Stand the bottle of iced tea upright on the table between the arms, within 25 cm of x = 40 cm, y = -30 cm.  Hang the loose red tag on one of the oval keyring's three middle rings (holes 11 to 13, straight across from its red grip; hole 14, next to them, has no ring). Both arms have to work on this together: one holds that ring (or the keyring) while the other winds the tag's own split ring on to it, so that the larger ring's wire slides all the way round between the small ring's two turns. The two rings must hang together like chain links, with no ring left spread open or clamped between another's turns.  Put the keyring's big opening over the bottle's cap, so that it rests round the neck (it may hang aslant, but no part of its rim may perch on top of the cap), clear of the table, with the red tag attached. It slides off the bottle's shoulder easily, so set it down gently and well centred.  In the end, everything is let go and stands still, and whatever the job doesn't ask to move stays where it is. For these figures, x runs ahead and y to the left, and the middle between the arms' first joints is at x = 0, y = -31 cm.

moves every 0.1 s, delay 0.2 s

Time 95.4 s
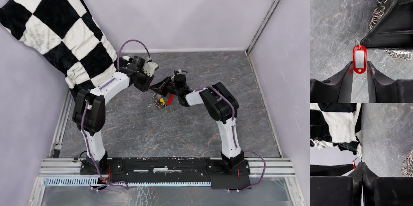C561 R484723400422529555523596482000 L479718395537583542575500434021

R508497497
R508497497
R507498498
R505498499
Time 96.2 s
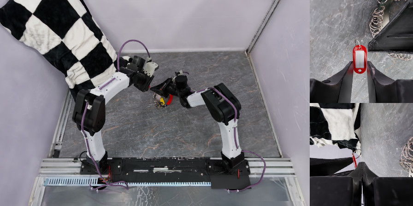C561 R486722397422530555524595482000 L479718395537583542575500434021

R502496501
R500497500
R499497500
R499498500
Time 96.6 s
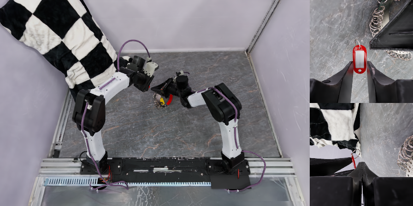C561 R487722397422530555524595482000 L479718395537583542575500434021

hold
R499499500501500502536
R499498500502500503536
R498497500503500505529
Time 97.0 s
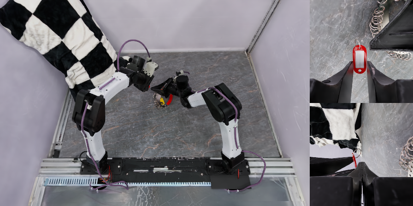C561 R487722397422529555523596483003 L479718395537583543575500434021

R498498500503500506500
R497500500503500506500
R497504500502500506500
R498509499499500504500
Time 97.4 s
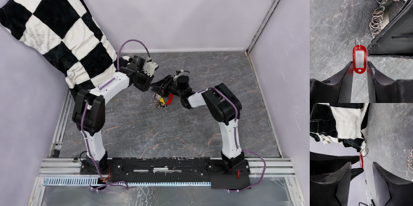C561 R486718398420522556519598488036 L479718395537583543575501434021

R499515499497500502500
R499520499495500500500
R499522499494500499500
R499524499494500499500
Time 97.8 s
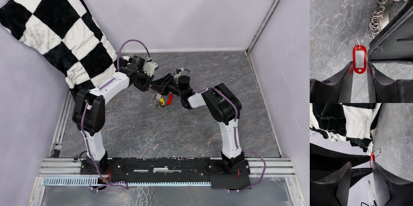C561 R486714398419515557514599494036 L479718395537583543575501434021

R500522499494500499500
R500513500496501499500
R500503500
R500497500
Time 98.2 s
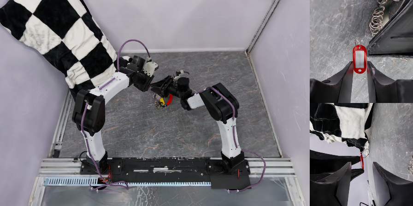C561 R486719398419518556515598490036 L479718395537583543575501434021

R501497501
R501498501
R501497501
R500497501
R500497501
R500497501
R501497501
R500497501
R499497502500497500500
R497498503500494499500
R494497505500489499500
R490496508500485498500
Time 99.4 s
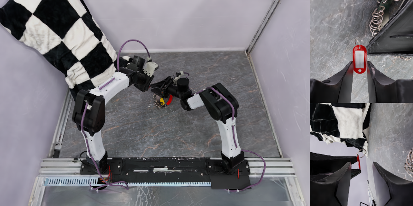C561 R486721397419519556515598488036 L479718395537583542575500434021

R489497509500482498500
R488506506499480496500
R489516501496479495500
R488516500496480495500
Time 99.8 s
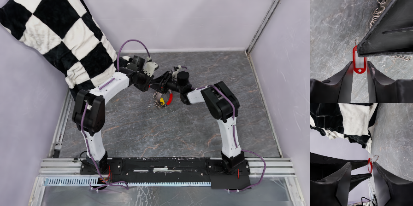C561 R484715401414518548515598491036 L479718395537583543575501434021

R490515498496484496500
R491514497497488497500
R492513496497491498500
R492511498498494498500
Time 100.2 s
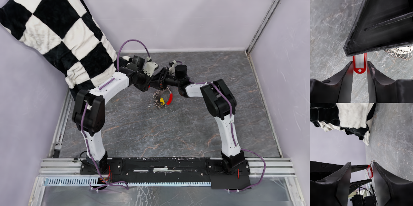C561 R481716403409521535519598492036 L479718395537583543575501434021

R493509499499495499500
R494508501499496499500
R495507502499497499500
R494507502499497499500
